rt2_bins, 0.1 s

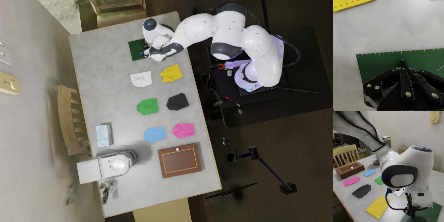R 526 -323 16, -1 1 -100, 99 -11 -1, 1. Camera 574 223 1414, -2 -10 -99, -97 23 0

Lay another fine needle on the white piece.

0 128 128 130 128 128 128 255
